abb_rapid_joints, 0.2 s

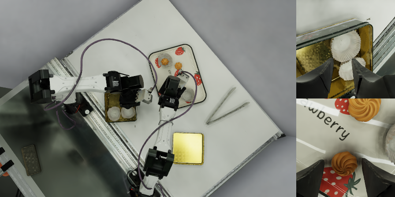R joints 37 135 108 -36 10 17, 438 9 22, 46 15 -88, 31 -95 0, 61. L joints -30 92 62 -47 28 7, 214 91 92, -5 -52 -85, -64 -64 43, 26. Camera 268 -4 957, 5 7 -100, 78 -63 0
T_ROB_R: MoveAbsJ [37.4,134.8,108.5,-35.5,9.7,16.6], vmax, fine, tool0;
T_ROB_R: g_MoveTo 61.2;
T_ROB_L: MoveAbsJ [-30.1,91.5,62.2,-46.7,27.8,6.8], vmax, fine, tool0;
T_ROB_L: g_MoveTo 26.3;

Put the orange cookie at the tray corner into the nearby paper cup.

T_ROB_R: MoveAbsJ [37.5,134.1,107.5,-35.4,9.8,16.8], vmax, fine, tool0;
T_ROB_R: g_MoveTo 58.3;
T_ROB_L: MoveAbsJ [-30.1,92.9,58.9,-41.9,27.6,6.6], vmax, fine, tool0;
